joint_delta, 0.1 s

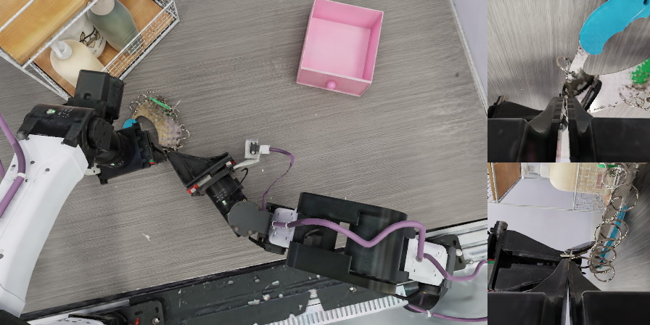R joints 64 132 48 87 40 82, 295 117 92, 91 41 3, 7 -8 -99, 2. L joints -18 102 74 -62 5 -113, 303 153 91, -1 -9 -100, 100 7 -2, 3. Camera 149 21 745, 16 -4 -99, -21 -98 1

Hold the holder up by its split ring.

R499499498518493498498 L497489485506495492497
